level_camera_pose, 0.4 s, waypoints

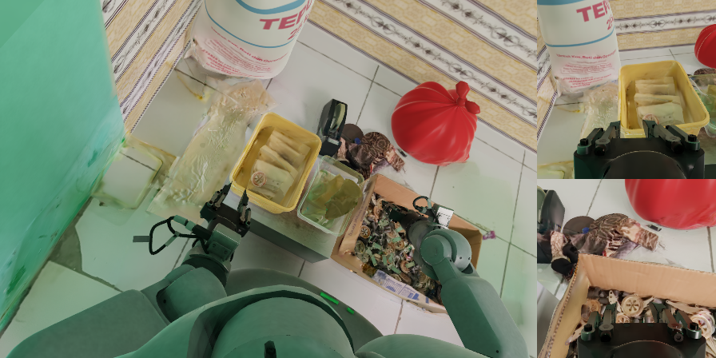R 615 956 276, 13 82 55, 97 -1 -23, 45. L 146 771 233, 31 57 76, 91 6 -42, 30. Camera 1034, 25 92 31, 96 -26 0
R654739319513582555597499477045 L536693308531557576591506458030

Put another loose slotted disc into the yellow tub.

R654749322514583554597500475046 L537693308531557576591506458031
